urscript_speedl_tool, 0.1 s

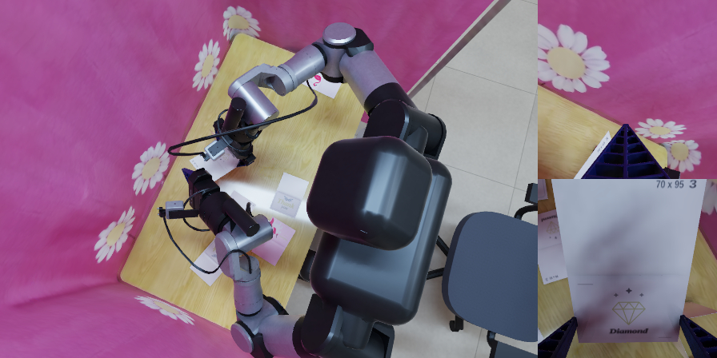R -130 1016 256, -35 90 -26, -65 -3 76, 93. L -234 900 179, -65 44 62, 12 -75 65, 0. Camera 1193, -1 99 17, 100 1 0

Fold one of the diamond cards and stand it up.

speedl(in_tool([0.098, 0.087, -0.031, 0.01, 0.31, 0.72]), a=5) # right
rq_move(43) # right
speedl(in_tool([-0.032, 0.026, -0.053, 0.14, -0.19, -0.43]), a=5) # left
rq_move(255) # left
